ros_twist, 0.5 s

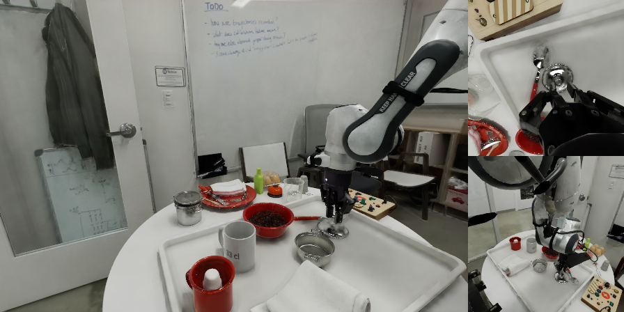R 594 -113 53, -1 2 -100, -96 27 1, 31. Camera 225 436 415, 85 -46 -25, -48 -88 -3

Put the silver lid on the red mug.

twist: {linear: {x: 0.000, y: 0.001, z: -0.028}, angular: {x: 0.00, y: 0.00, z: 0.00}}
gripper: {position: 0.032}
